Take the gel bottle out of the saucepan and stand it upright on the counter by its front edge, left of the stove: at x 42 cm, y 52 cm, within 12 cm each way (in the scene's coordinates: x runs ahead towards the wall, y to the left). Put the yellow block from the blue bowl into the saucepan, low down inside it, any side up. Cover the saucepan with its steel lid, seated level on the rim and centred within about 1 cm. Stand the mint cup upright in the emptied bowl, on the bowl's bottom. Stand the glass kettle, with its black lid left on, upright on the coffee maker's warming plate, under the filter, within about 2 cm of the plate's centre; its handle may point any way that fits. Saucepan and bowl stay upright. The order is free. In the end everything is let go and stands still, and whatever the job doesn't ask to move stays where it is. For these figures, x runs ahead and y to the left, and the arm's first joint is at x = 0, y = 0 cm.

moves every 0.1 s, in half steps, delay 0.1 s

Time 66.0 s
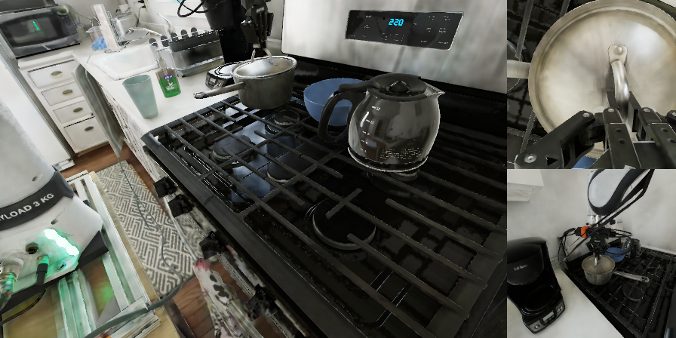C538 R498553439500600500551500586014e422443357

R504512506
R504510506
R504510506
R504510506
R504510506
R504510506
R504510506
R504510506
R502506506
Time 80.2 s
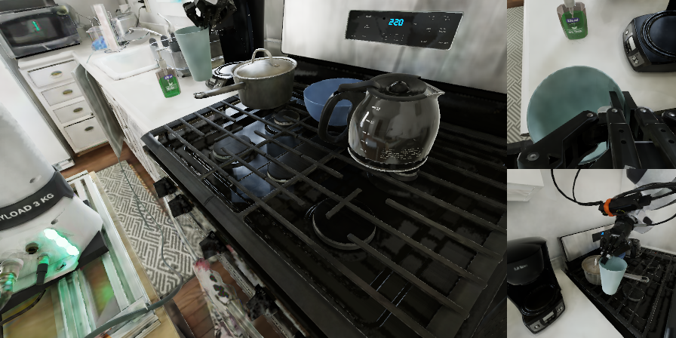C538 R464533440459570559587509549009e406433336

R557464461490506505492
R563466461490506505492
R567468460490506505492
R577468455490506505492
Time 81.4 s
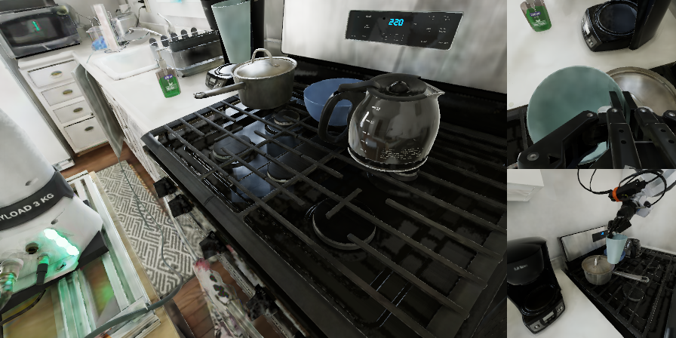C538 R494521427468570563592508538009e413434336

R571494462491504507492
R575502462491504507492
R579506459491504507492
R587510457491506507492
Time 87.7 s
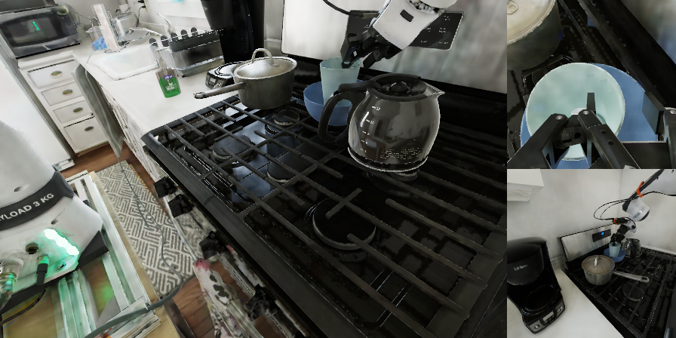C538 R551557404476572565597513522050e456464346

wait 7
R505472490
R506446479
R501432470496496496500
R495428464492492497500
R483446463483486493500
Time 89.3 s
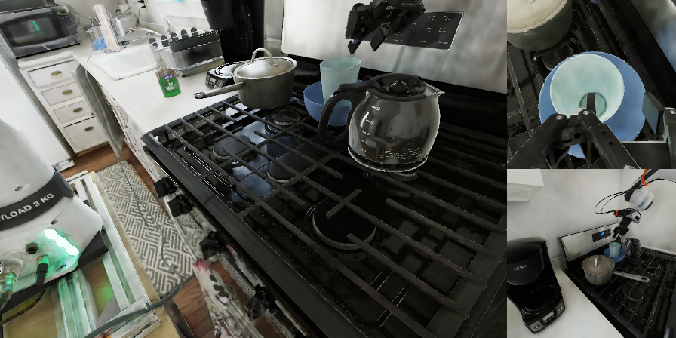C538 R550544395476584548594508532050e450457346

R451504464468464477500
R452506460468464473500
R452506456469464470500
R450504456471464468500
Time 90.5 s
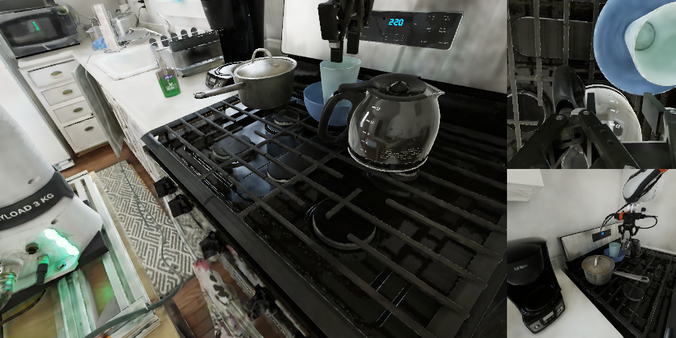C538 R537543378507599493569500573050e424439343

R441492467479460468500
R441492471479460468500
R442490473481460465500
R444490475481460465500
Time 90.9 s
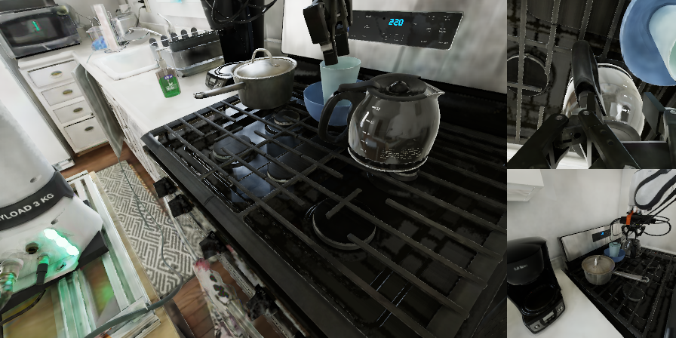C538 R533542373524596483556501583050e416435337

R444492479483460465500
R449496484487464469500
R453498488490466473500
R465506493495474482500
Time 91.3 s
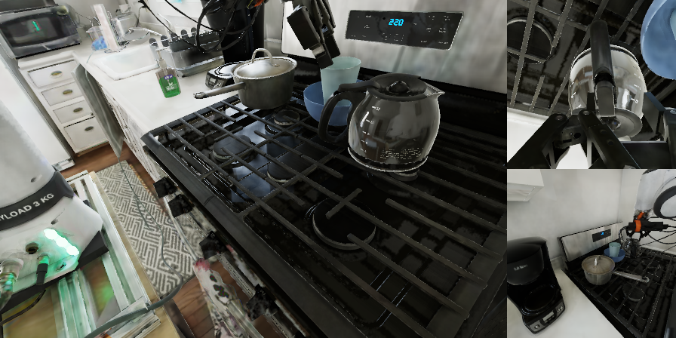C538 R528542369542588479543501590050e409433330

R476510496497482488500
R486512499500486494500
R494514502500488494500
R498514504500490496500
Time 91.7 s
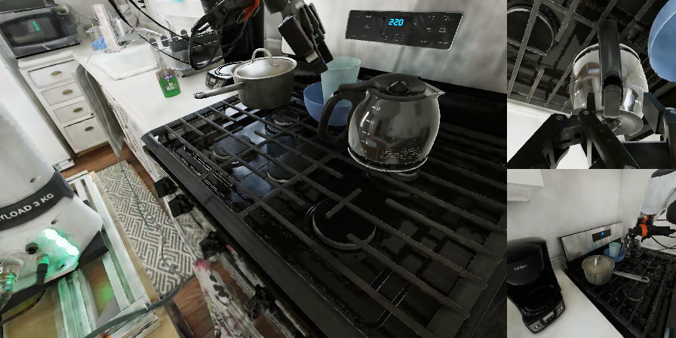C538 R527543367547586479538501593050e407432328

R500516504500490496500
R499514506500492498500
R499514508500492498500
R499512510500492498500
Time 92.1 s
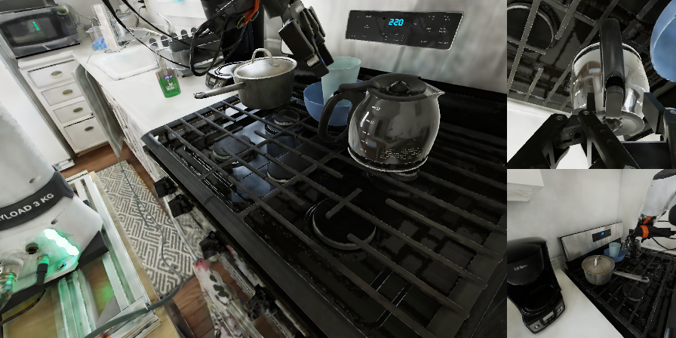C538 R527544366548585480537501593050e407432328

R499510510500492498500
R499508510500492498500
R497508510500492500500
R497508508
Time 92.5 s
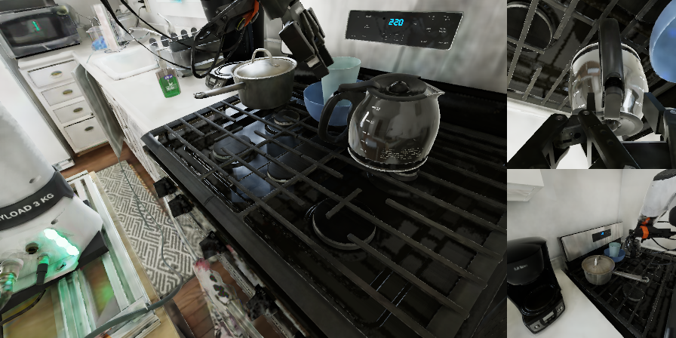C538 R527545367549585481536501593050e407432328

R498506504
hold
hold
hold
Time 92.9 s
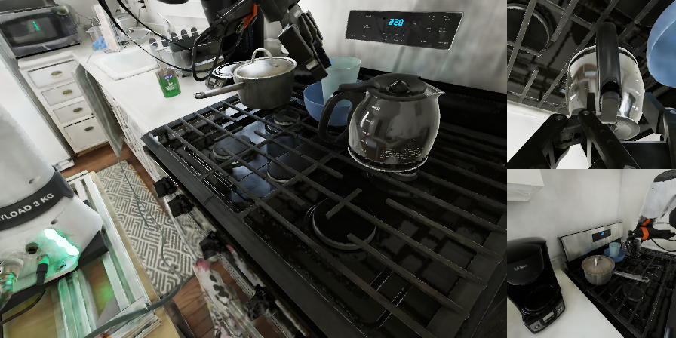C538 R527546367549585481534501594050e407432328

hold
hold
hold
hold
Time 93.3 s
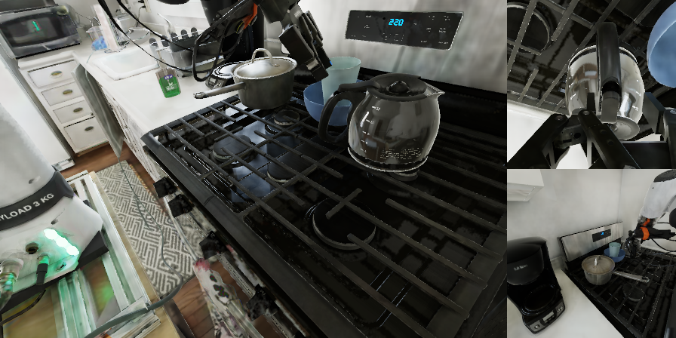C538 R527546367549585481534501594050e407432328

R514518495500498500500
R527538488502496500500
R541560483
R546570478
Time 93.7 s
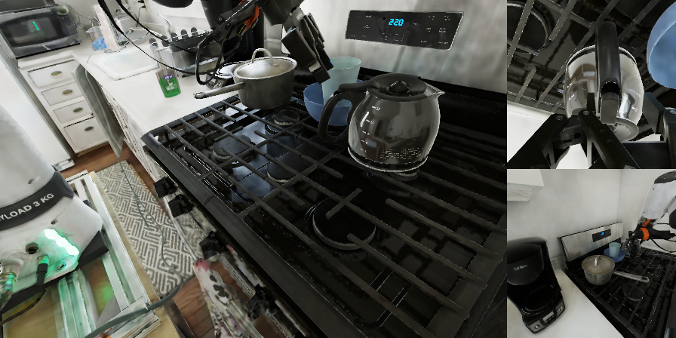C538 R528549366550585483532500595050e410433330

R545562482498498500500
R545552490
R544540494
R540534497
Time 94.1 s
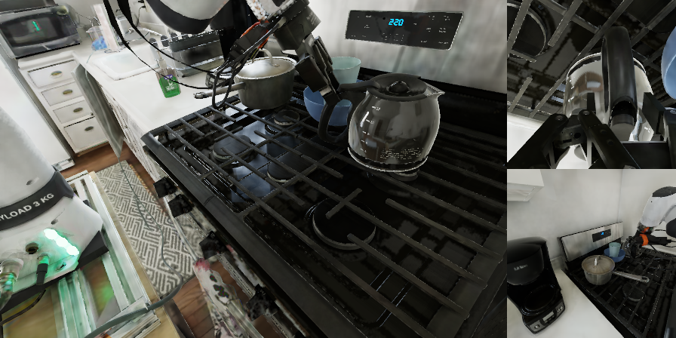C538 R533558364549586484529501596050e417435335

R536528497
R532522497
R526514498
R524512498
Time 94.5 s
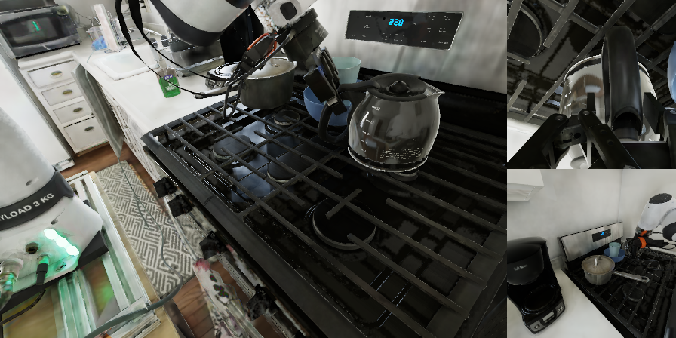C538 R535562363549586484529501596050e421437337

R524512498500504496500
R524514498
R526516496502504496500
R524512498502504496500
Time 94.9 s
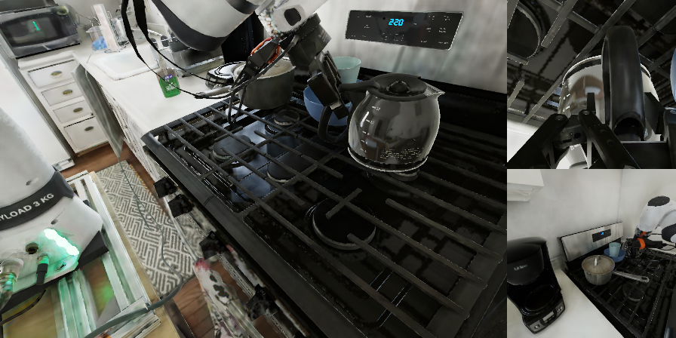C538 R536564363549586484529502596050e423438338

R520508498502504496500
R518502499500504496500
R516500499500504496500
R514498499500506496500
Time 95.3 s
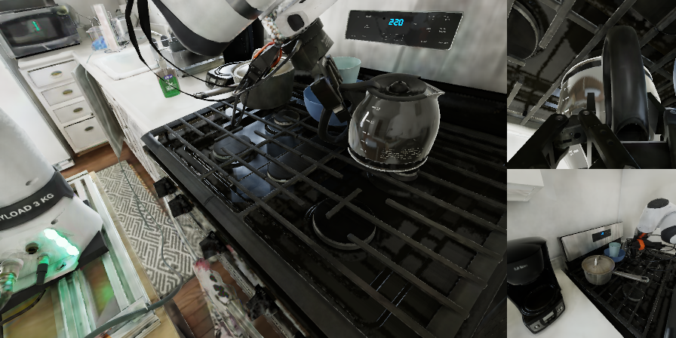C538 R537565363549586484529501596050e424438339

R514498499500506496500
R512498501
R508500501
hold
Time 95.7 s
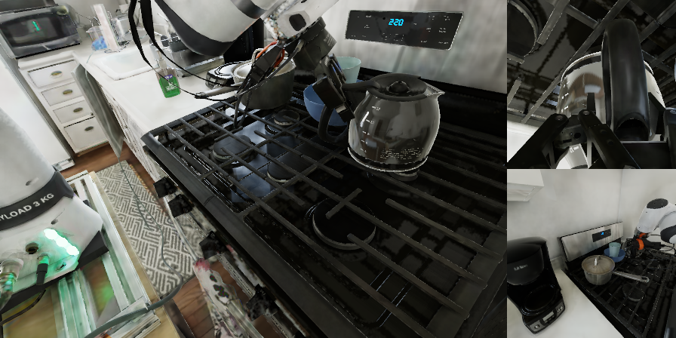C538 R539564362550585483531500595050e425439340

hold
hold
hold
R498498496
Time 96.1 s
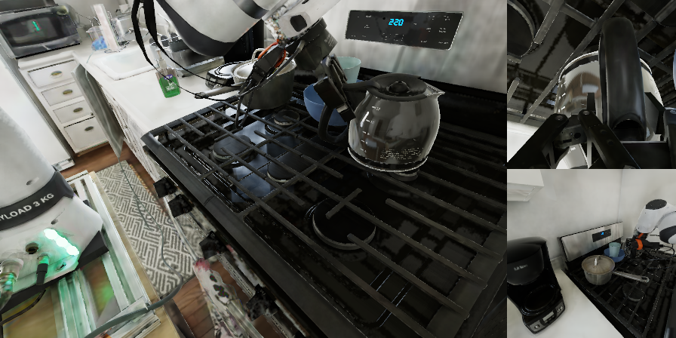C538 R539565363550585483531500595050e425439340

R498498496
R498498496
R498498496
R498498498
R498498498
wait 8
R498498500502500500460
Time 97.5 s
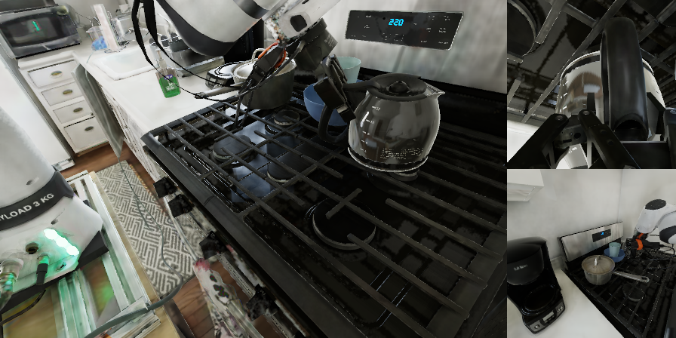C538 R539565363550585483531501595049e425439340

R498498500502500500460
R498498500502500500460
R496500500500500502462
R496502500500500502471
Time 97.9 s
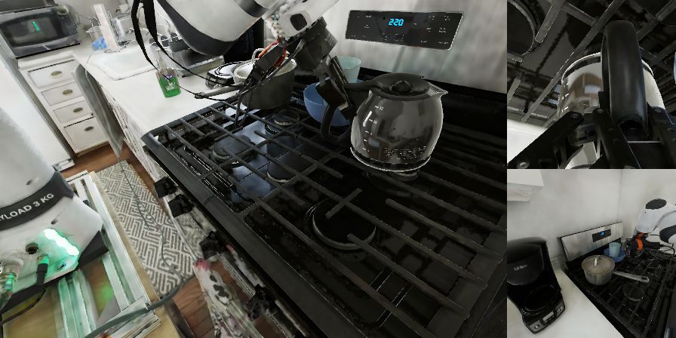C538 R539564363550585483531501595029e425439340

R496502500500500502472
R496502498500500502472
R496502500500500502472
hold
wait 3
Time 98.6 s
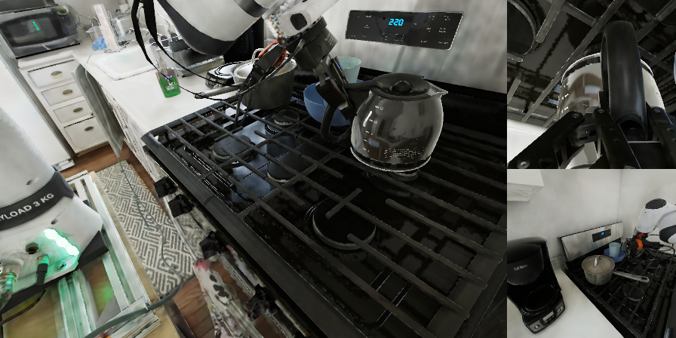C538 R539564363550585483531501595029e425439340

hold
hold
hold
hold
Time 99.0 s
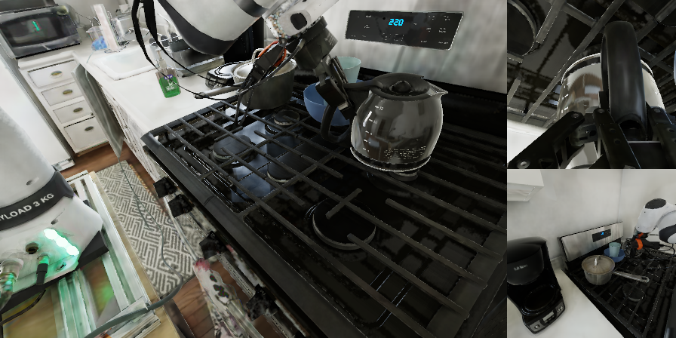C538 R539564363550585483531501595029e424438340

R496478498
R496456496
R485438487
R478422478
R461416469
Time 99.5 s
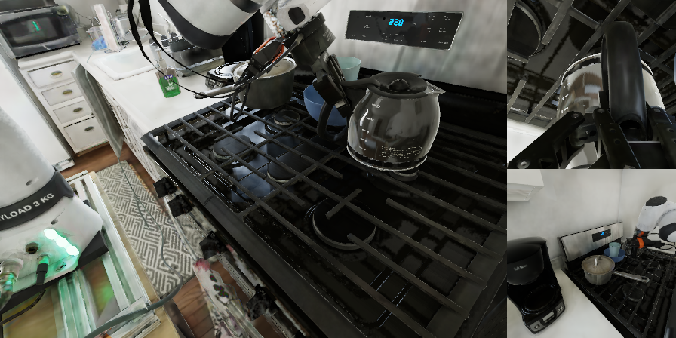C538 R536560361548586482531503595029e420436336

R445416462501500494490
R453432470503500494490
R445436485501496494490
R438438497501490494490
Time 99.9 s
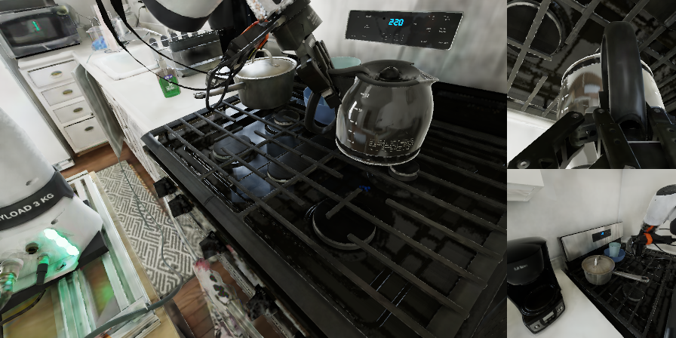C538 R528554357547586482532502595029e411433329

R444442505499490492490
R441438517501486492490
R438436527501484492490
R435434536501482490490
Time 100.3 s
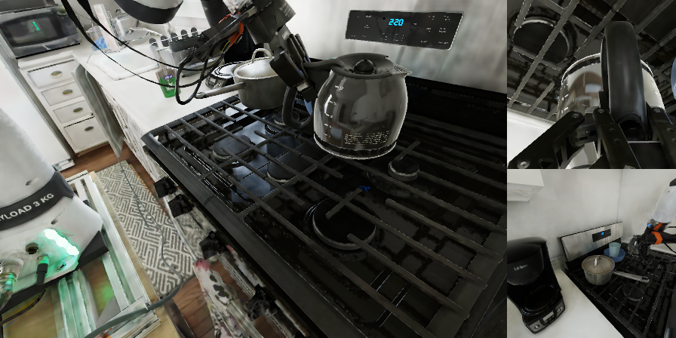C538 R517550359547587485526502596029e401432322

R454442530501486490490
R453444536501484490490
R453444542501482492490
R446442553501480492490
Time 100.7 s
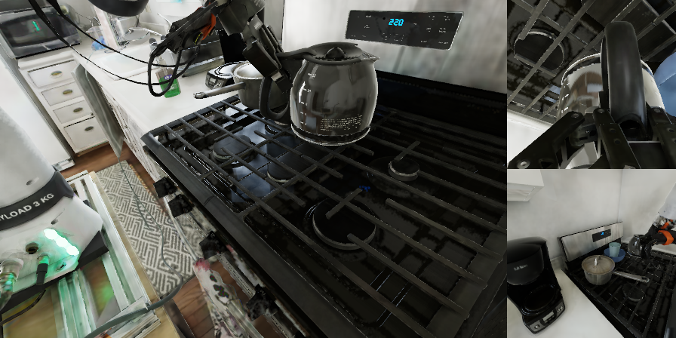C538 R507547364549587489519502598029e392432316

R463446543503486492490
R460446549503486494490
R458446554503484494490
R451444562503480494490
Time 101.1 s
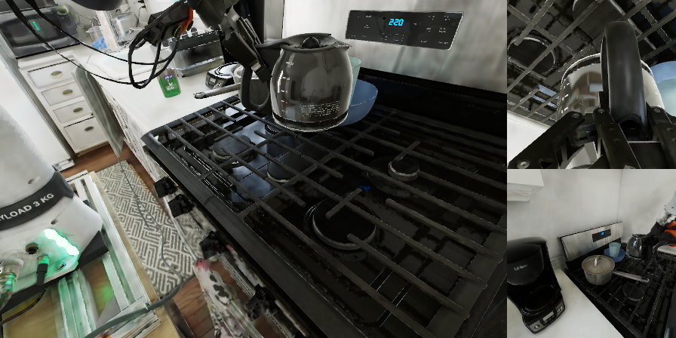C538 R498543371550586492510503599029e386433311

R464448553505484494490
R462446555505484494490
R459446558505484494490
R452444568505480494490
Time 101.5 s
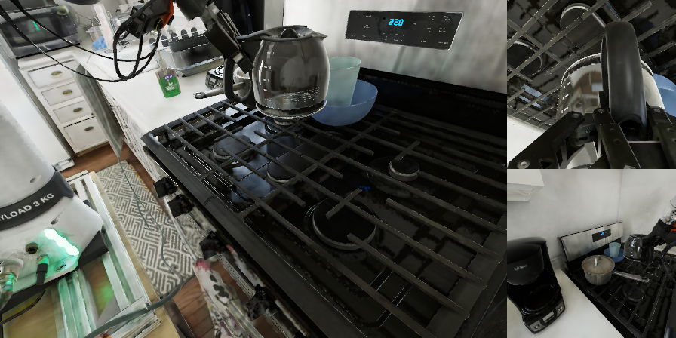C538 R489540379550586497500503600029e381435305

R465448557505484494490
R465448561507484493490
R463448563507484493490
R454446574506480496490
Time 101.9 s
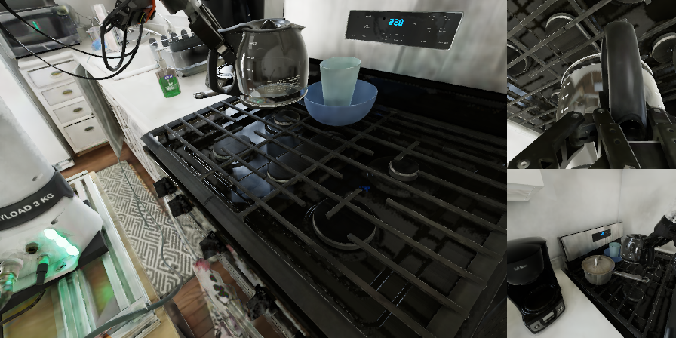C538 R482538385551586501493503600029e379437302

R467450561506484496490e505512465
R463450565506484496490
R462450569508482495490
R454448580508480495490
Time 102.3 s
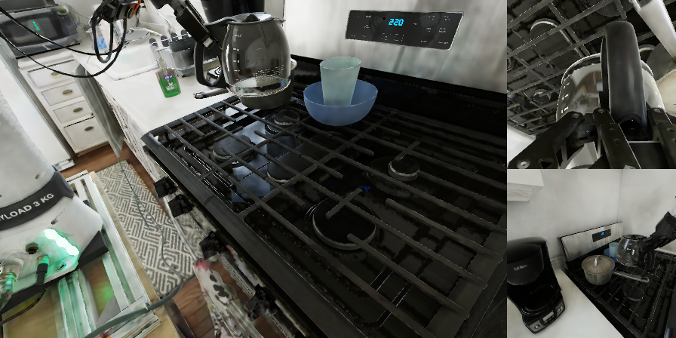C538 R474536393550586506483503599029e379438299

R467452567508484495490
R466452571508484495490
R464450575508482495490
R457448586508480495490
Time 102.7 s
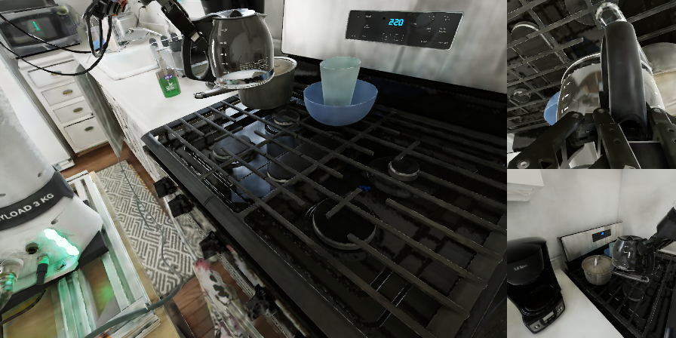C538 R465534402549586511473503596029e380438297

R470450575508484495490
R471448581508482495490
R471450587506482496490
R464450599506478496490
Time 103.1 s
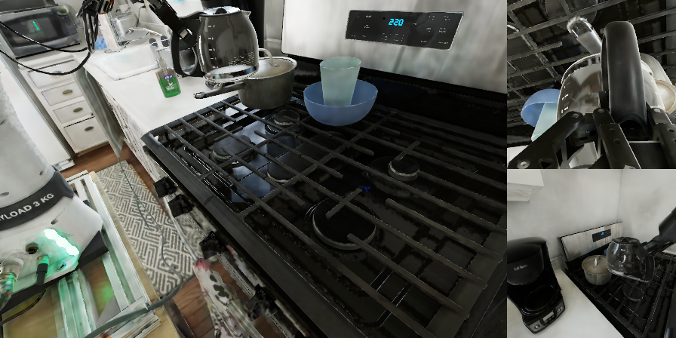C538 R458533409548586516465502594029e382438296

R475454586506484496490
R474462595506482498490
R472466601506480498490
R465470615508476499490
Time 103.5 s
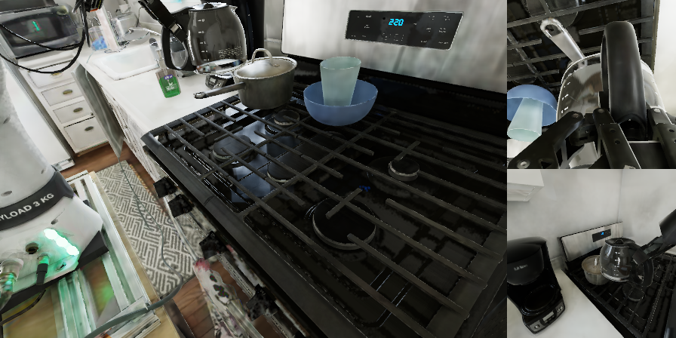C538 R451531416547586520456504590029e384437298

R475470604508482499490
R477478610508480499490
R478486618508478499490
R473492629510474501490
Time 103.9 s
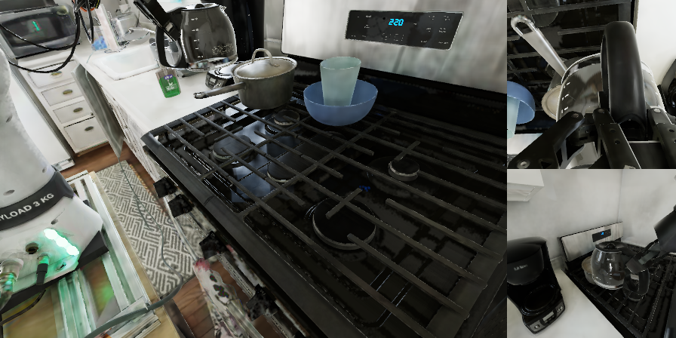C538 R445532425545586524448504585029e387435303

R483488612510480501490
R489500613510480499490
R494508617510478499490
R496514619510476499490
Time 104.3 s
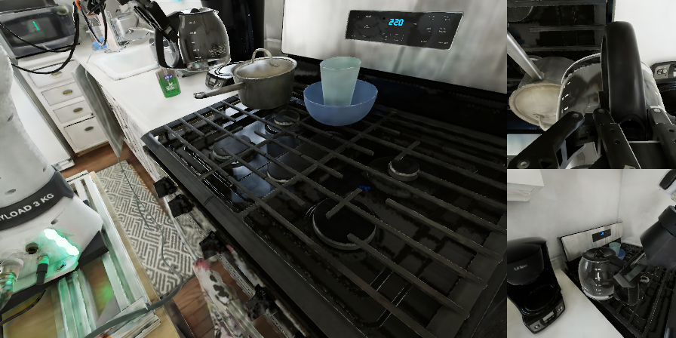C538 R441536436541587529438503579029e391433314

R504528620510476497490
R512540619508478497490
R520548619510478497490
R528554616510482497490
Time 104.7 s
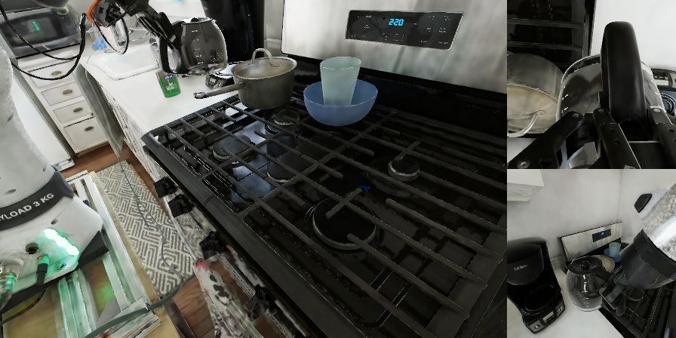C538 R439543445538587532430503572029e394432324

R533554610510484499490
R532548600510488499490
R527532588512492501490
R523522580512494501490
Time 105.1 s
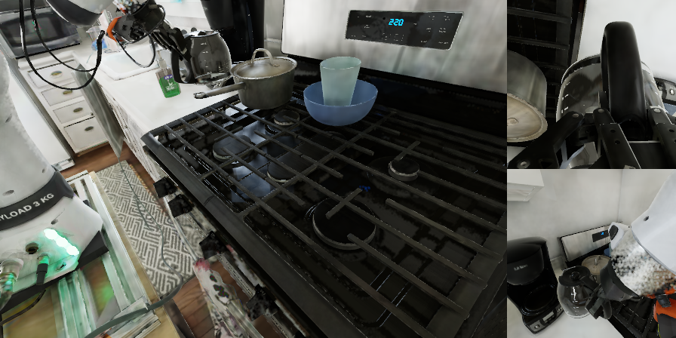C538 R442553452535587534425504566029e399432338

R518512575514496501490
R516508571514496499490
R515502565514498499490
R513500561512498501490
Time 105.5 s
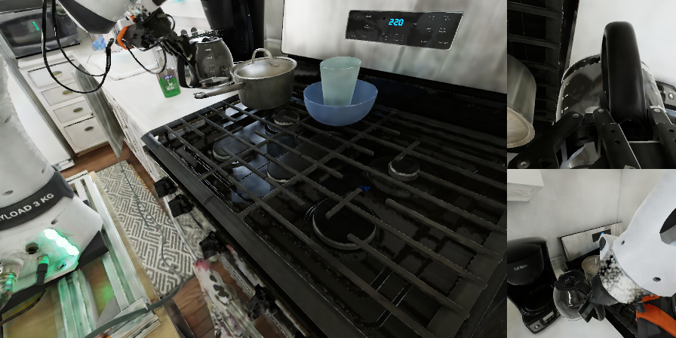C538 R443558456535587535424504565029e402434345

R513498561512500501490
R511496561512500501490
R511496561512500501490
R509498559512498501490
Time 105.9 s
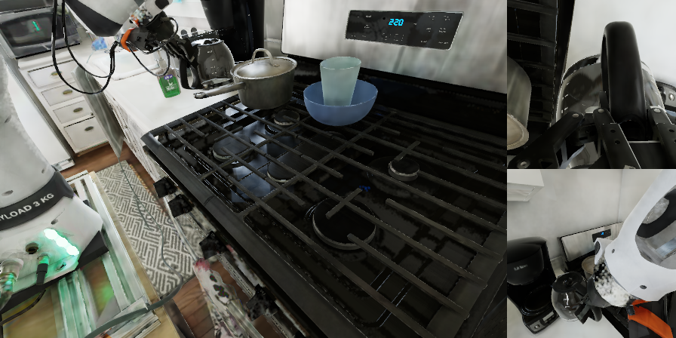C538 R443559458535587535424504565029e403435348

R507496556512498501490
R504492552512498501490
R506490548512500501490
R506486546512500501490
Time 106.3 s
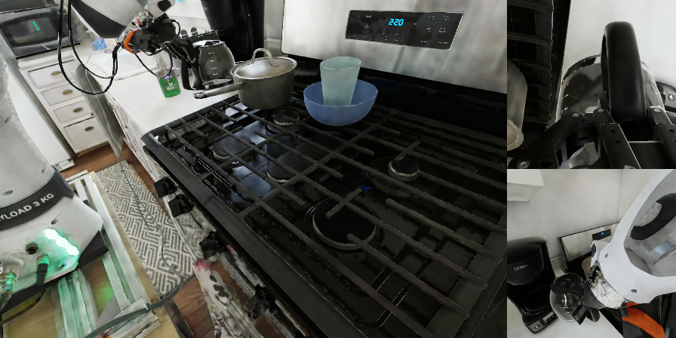C538 R444560460535587535424504565029e404435350

R506486544512500501490
R506486544512500501490
R505490538510500501490
R506496526506500501490
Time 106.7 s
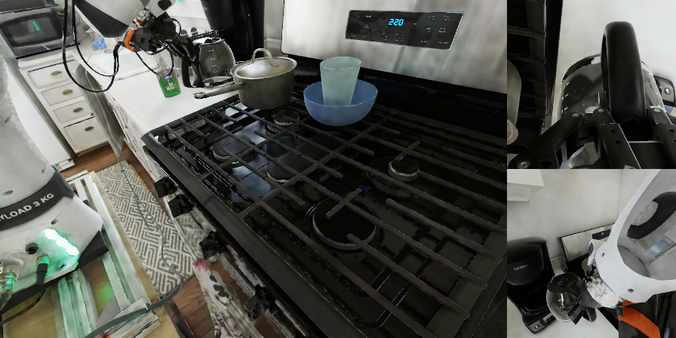C538 R444559464535585539424502565029e405436351

R505500514
R502500504
hold
R496498496
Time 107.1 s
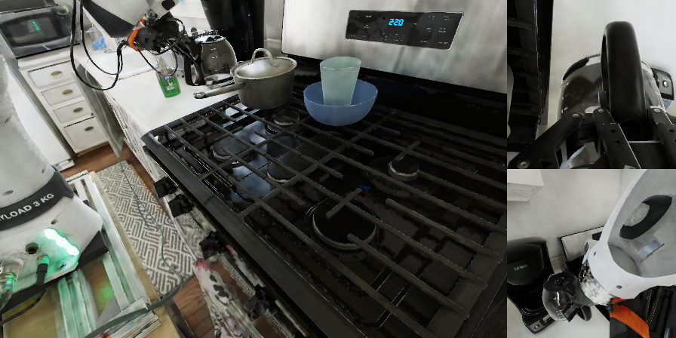C538 R445559466534585540424500565029e405437353

R496496496
R498496494
R500496494
R501496494
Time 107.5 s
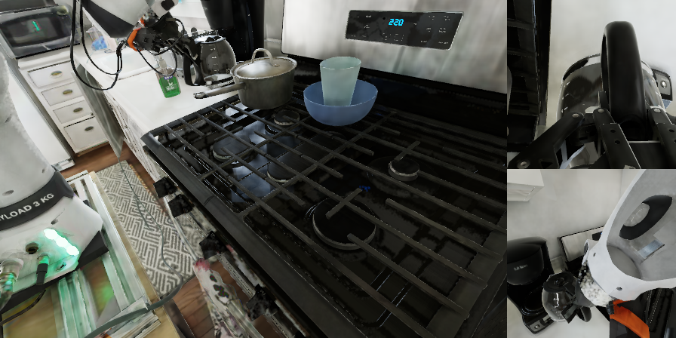C538 R444559466534585540424500565029e405437353

R500496494
R500496494
R500496494
R500496494
R500498494
R500498494
R500500494
R500500494
R500500496
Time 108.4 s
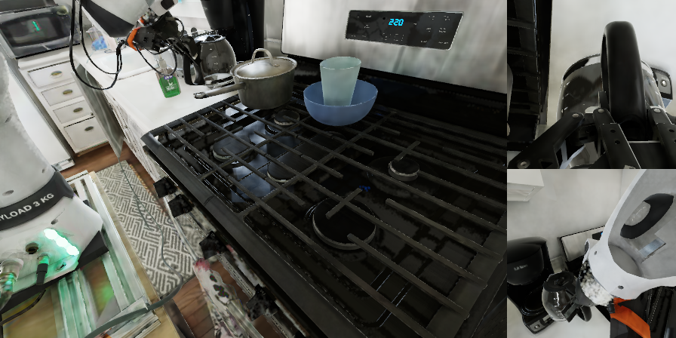C538 R444559466534585540424500565029e405436352

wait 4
R502502506
R501504512
R501506518
R502508524
R502510528
R502510530
R501510534
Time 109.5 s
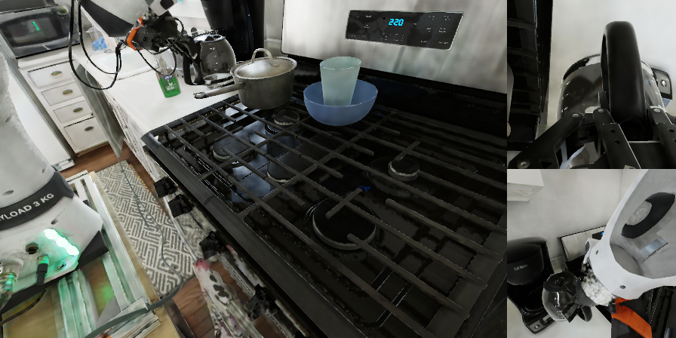C538 R444558466534585540424500565029e405436352

R501512538
R500514542
R500514544
R500516544
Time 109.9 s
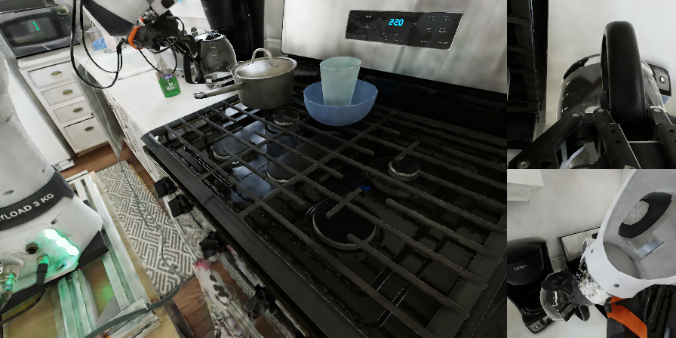C538 R444558468534585541424499565029e405437353

R501516538
R501516538
R501514538
R501514540
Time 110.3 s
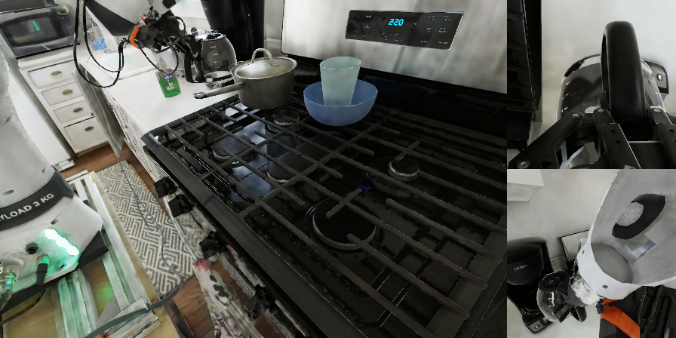C538 R444558471534585541424499565029e406437355

R501514542
R501514542
R501516538
R501516538
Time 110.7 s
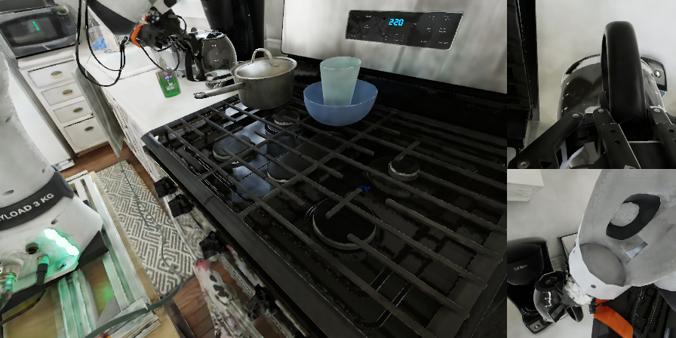C538 R444558474534585541424499565029e406438357

R501516538
R501516540
R501516542
R501516542
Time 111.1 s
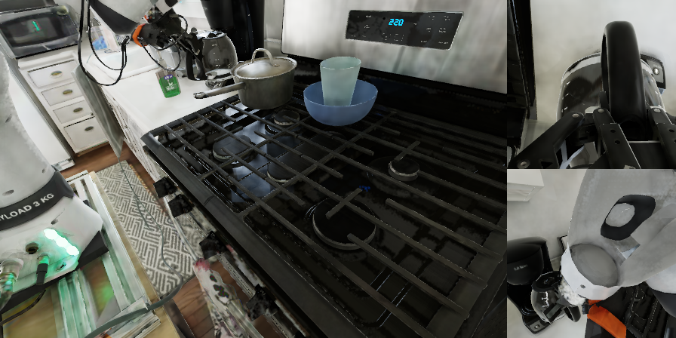C538 R445558476534585541424499565029e407439358

R501516538
R501518538
R501518538
R501518540
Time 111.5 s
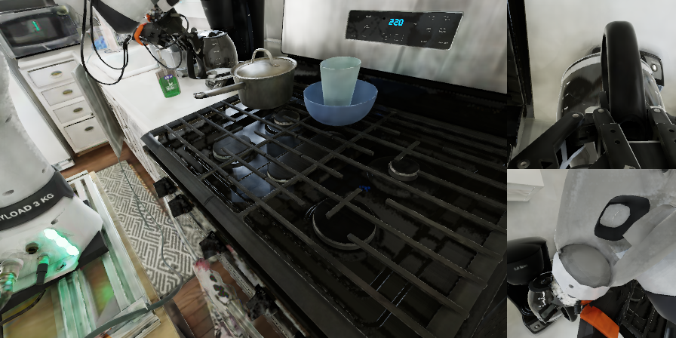C538 R445558478534585541424499565029e407440360

R501516542
R504514546
R506512546
R500500500500500500490
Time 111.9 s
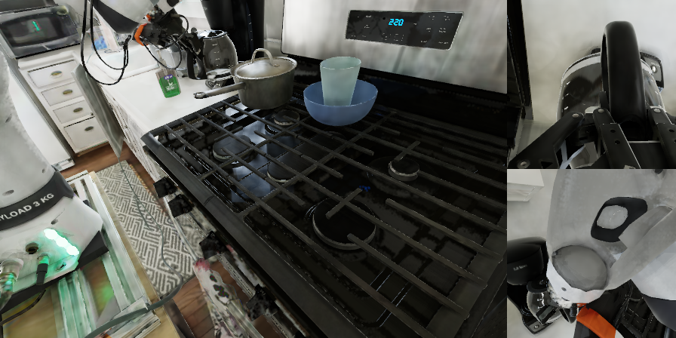C538 R444559479534585540424500565029e407440361

R500500500
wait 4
R500506500
R500512498
R500518496500500498490
R500522494
R500520504
